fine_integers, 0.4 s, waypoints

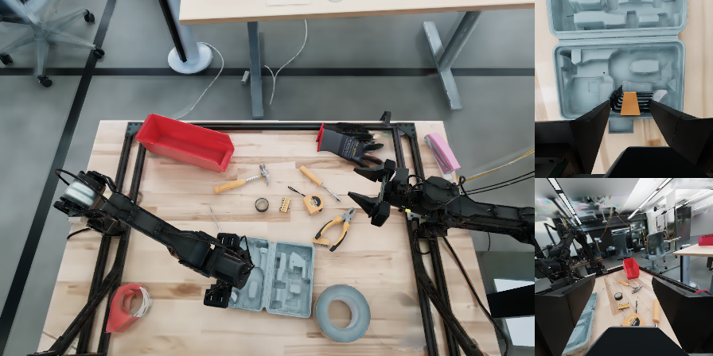R 65 -228 209, 32 95 5, 92 -30 -25, 80. L -142 99 45, -3 -25 -97, -99 12 0, 60. Camera -309 -19 1014, 43 2 -90, 1 -100 -2
6505,-22769,20898,-14694,-7982,-12912,7980,-14172,9877,4458,19535,-22058,2497,5964

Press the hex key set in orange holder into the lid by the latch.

6502,-22774,20920,-14687,-7976,-12916,7980,-14170,9891,5205,21083,-23700,-335,4666
